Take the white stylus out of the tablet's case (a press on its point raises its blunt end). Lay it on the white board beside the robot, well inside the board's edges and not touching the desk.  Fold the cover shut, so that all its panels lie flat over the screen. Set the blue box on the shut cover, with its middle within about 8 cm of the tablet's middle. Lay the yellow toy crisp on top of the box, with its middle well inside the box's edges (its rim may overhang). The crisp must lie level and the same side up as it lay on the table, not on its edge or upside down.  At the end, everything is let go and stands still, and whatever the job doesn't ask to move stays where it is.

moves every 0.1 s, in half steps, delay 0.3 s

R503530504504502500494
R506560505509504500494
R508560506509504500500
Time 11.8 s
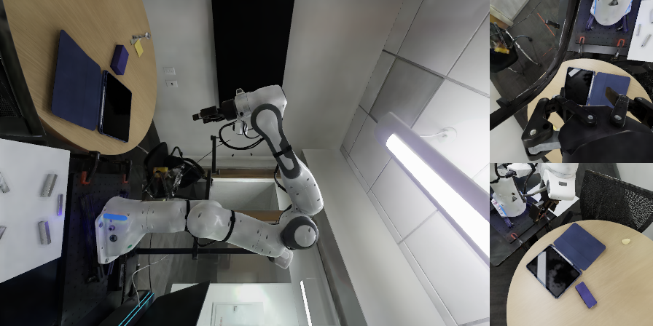C681 R367546094466594503572525565088e324449185

R513576506512508499491
R514584507514510498491
R516594508517512497493
R511572505512510497500
R512574503512510497491
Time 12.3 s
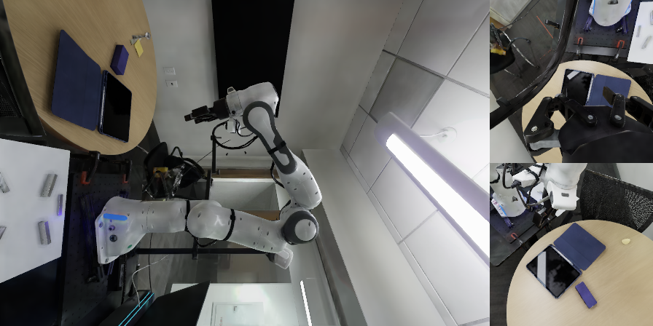C681 R367555095464593507572522566076e326449181

R513578506512512497491
R516588508514512498494
R513568506510512498500
R511572505512512499491
R514576504512512497491
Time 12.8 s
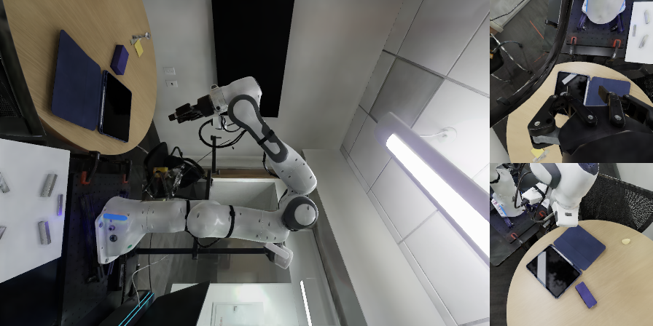C681 R369571097465592518575516565064e333450170

R515586505514512498494
R513566501510510498500
R513572500512512499491
R516576499514512498491
R518586500514514498493
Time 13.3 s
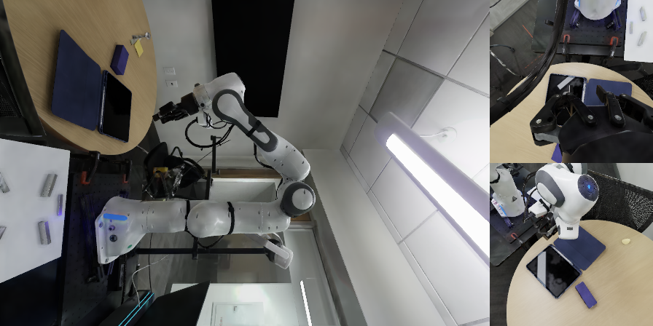C681 R370585099465590526577511563055e339452160

R515566496512510499500
R515572496512510499491
R517578497514510498491
R519588498516512499494
R515568496512510497500
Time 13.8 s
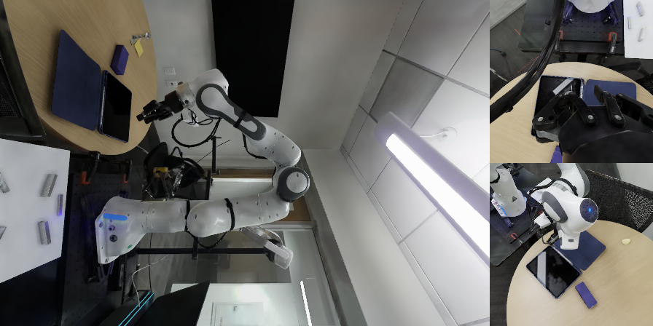C681 R372599100466588535579507560043e345457149

R515572496512508497491
R515568496512508497491
R517564497512508497494
R515560496512508497500
R513550495511506496500
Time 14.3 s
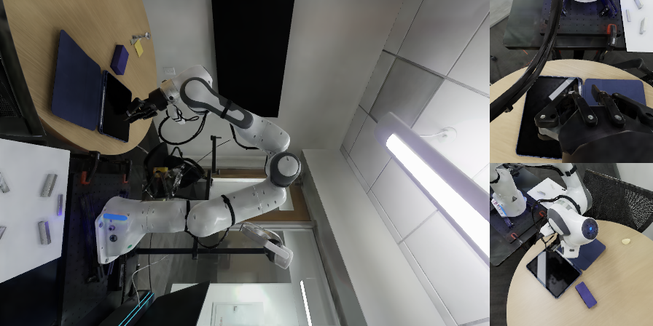C681 R373612102468585542582503557028e351464138

R513542495509504495496
R513534495507504494500
R512526497507504494500
R512522497504504495500
R512522497504504495500
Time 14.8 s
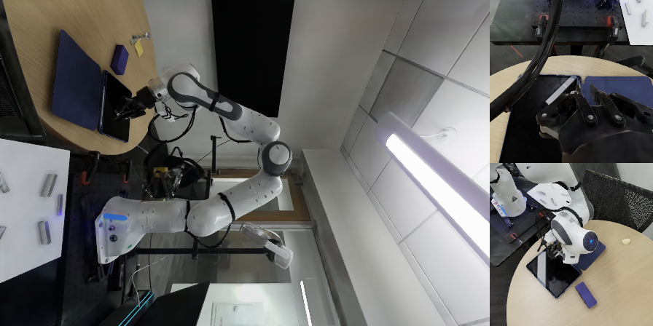C681 R374621102468582547584501555026e355470131

R512522499504504495500
R512522499506504496500
R510516498504504495500
R510510498504504495500
R510506498503502495500
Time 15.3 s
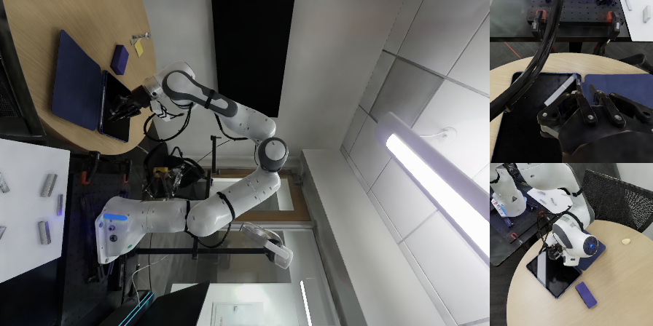C681 R375625102469581550584500554024e356473128

R510502498503502495500
R510500498503502495500
R510500498503502495500
R507500499
hold
